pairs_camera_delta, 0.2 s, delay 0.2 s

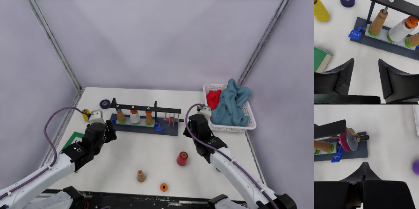R 156 113 788, -1 -31 95, 95 30 11, 0. L -246 134 787, -4 -37 93, 98 -21 -4, 56. Camera 849, 0 -63 -77

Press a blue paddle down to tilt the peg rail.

R: position x=-47 y=-19 z=+16 rotation rx=+1.6 ry=-2.2 rz=+1.4 | L: position x=+26 y=-1 z=+34 rotation rx=+2.6 ry=-0.4 rz=+1.5 grip=+1
